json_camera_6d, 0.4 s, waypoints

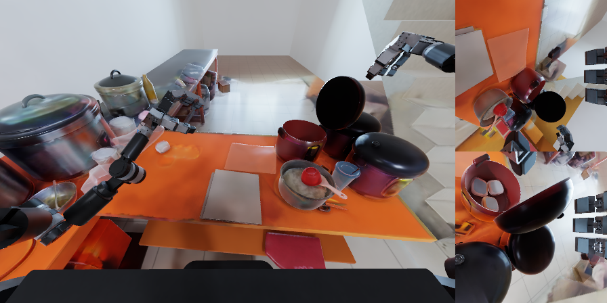R 601 -316 630, -21 60 77, -85 29 -45, 88, tips -109 -50 140, -141 -150 138, -115 -170 138, -90 -189 129. L -136 -116 612, 79 49 37, 2 -62 78, 114, tips -111 43 144, -160 173 129, -136 196 129, -107 213 120. Base. Camera 686, 0 -75 -66
{"right": {"position": [0.601, -0.316, 0.630], "rotation": [0.494, 0.745, -0.449, -0.845, 0.289, -0.450], "gripper": 0.088, "thumb": [-0.109, -0.050, 0.140], "index": [-0.141, -0.150, 0.138], "middle": [-0.115, -0.170, 0.138], "ring": [-0.090, -0.189, 0.129]}, "left": {"position": [-0.136, -0.116, 0.612], "rotation": [-0.611, 0.610, 0.504, 0.021, -0.624, 0.781], "gripper": 0.114, "thumb": [-0.111, 0.043, 0.144], "index": [-0.160, 0.173, 0.129], "middle": [-0.136, 0.196, 0.129], "ring": [-0.107, 0.213, 0.120]}, "base": [0.000, 0.000, 0.000]}

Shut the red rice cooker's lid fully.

{"right": {"position": [0.680, -0.346, 0.698], "rotation": [0.389, 0.818, -0.423, -0.865, 0.166, -0.473], "gripper": 0.088, "thumb": [-0.109, -0.051, 0.140], "index": [-0.141, -0.151, 0.138], "middle": [-0.114, -0.169, 0.138], "ring": [-0.090, -0.189, 0.128]}, "left": {"position": [-0.136, -0.116, 0.612], "rotation": [-0.611, 0.611, 0.503, 0.020, -0.624, 0.781], "gripper": 0.114, "thumb": [-0.111, 0.043, 0.144], "index": [-0.160, 0.173, 0.129], "middle": [-0.135, 0.196, 0.129], "ring": [-0.107, 0.212, 0.121]}, "base": [0.000, 0.000, -0.001]}
